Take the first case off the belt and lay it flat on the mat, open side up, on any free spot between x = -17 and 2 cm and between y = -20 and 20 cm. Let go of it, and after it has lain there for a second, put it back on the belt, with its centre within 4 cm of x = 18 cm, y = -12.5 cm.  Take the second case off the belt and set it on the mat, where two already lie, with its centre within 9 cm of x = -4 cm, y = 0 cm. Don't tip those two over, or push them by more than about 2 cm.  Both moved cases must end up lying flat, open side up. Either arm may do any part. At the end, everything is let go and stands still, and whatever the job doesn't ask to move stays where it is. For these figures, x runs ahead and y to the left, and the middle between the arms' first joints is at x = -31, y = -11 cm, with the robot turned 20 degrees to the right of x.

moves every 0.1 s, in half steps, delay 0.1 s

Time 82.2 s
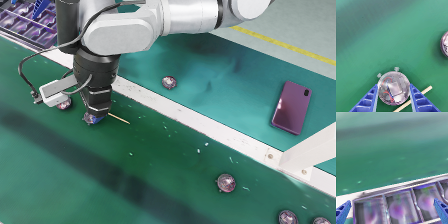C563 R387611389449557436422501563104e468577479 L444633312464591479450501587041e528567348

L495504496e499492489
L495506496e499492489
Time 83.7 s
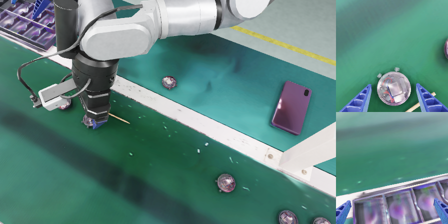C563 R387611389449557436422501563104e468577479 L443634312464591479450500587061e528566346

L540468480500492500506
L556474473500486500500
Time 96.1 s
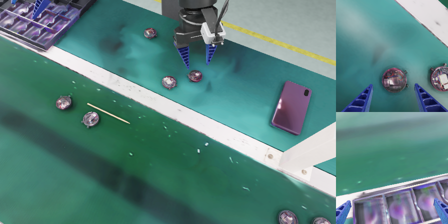C563 R387611389449557436422501563104e468577479 L517621346512591459403501474055e565574400

hold
hold
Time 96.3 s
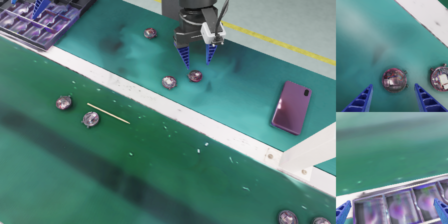C563 R387611389449557436422501563104e468577479 L517621346512591459403501474055e565574400

hold
hold
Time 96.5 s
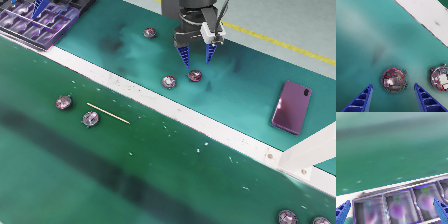C563 R387611389449557436422501563104e468577479 L517621346512591459403501474055e565574400

hold
hold
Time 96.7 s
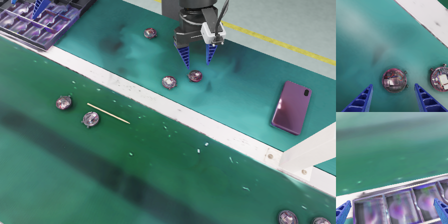C563 R387611389449557436422501563104e468577479 L517621346512591459403501474055e565574400

hold
hold
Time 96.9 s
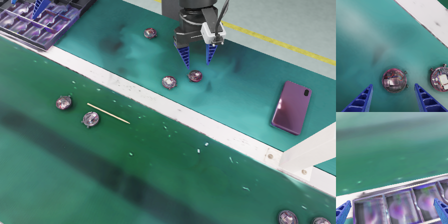C563 R387611389449557436422501563104e468577479 L518621346512591459403501474055e565574400

done
